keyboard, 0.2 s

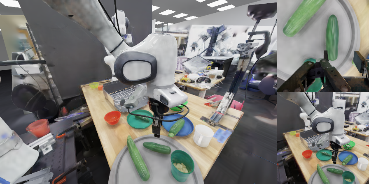R 66 316 284, 1 100 2, 32 -2 95, 49. Camera 448, -2 43 90, 100 5 0

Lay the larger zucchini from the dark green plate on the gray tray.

-
